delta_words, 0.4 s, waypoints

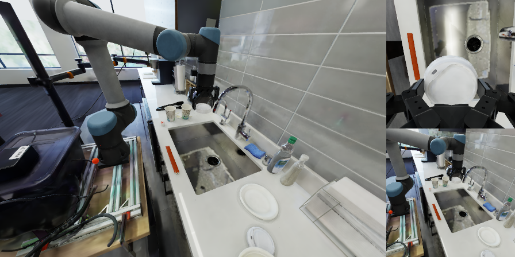R 61 262 575, 0 100 0, 95 0 30, 78. Camera 565, 3 56 83, 100 -5 0

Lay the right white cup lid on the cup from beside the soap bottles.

R left 52 down 73 away 178 cw 6 close 10
